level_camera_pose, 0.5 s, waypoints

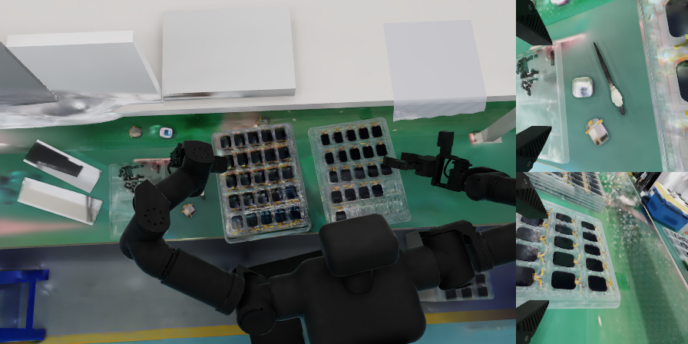R 451 1427 460, -66 62 41, 75 59 31, 108. L -271 1403 371, -41 91 0, 0 0 -100, 106. Camera 1492, 0 96 27, 100 0 0
R613857365434562541575559531108 L432851343459591500500500400106

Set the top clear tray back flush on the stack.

R613857365434563541575559531108 L435851344461592501500501400108
